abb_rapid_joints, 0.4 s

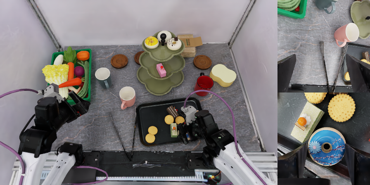R joints 25 27 12 -36 -10 -4, 133 -209 34, 48 43 -76, 57 -81 -10, 68. L joints -9 26 47 -55 -3 -34, 176 267 230, 83 -8 -55, 22 -87 45, 92. Camera -167 -26 940, 50 5 -86, 2 -100 -5
T_ROB_R: MoveAbsJ [25.1,27.1,11.7,-35.8,-10.3,-3.7], vmax, fine, tool0;
T_ROB_R: g_MoveTo 68.2;
T_ROB_L: MoveAbsJ [-8.5,25.5,46.5,-54.7,-2.8,-34.0], vmax, fine, tool0;
T_ROB_L: g_MoveTo 92.0;

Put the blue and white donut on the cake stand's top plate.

T_ROB_R: MoveAbsJ [23.1,22.6,12.2,-37.6,-12.4,-5.8], vmax, fine, tool0;
T_ROB_R: g_MoveTo 51.3;
